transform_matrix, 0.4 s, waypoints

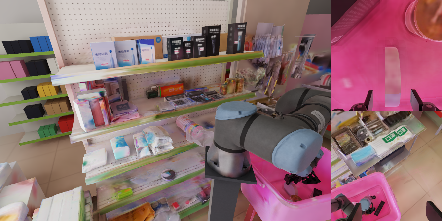R 373 -358 108, 46 0 -89, 1 -100 1, 88. L 427 -194 -790, 17 6 -98, -33 94 0, 55. Camera -504 397 146, 88 22 -43, 23 -97 -5
right matrix: 0.886 0.011 0.463 0.373 0.015 -1.000 -0.005 -0.358 0.463 0.012 -0.886 0.108; gripper: 0.088
left matrix: -0.929 -0.331 0.166 0.427 -0.326 0.944 0.058 -0.194 -0.176 0.000 -0.984 -0.790; gripper: 0.055

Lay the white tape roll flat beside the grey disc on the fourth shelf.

left matrix: -0.930 -0.329 0.166 0.427 -0.324 0.944 0.058 -0.194 -0.176 0.000 -0.984 -0.792; gripper: 0.001
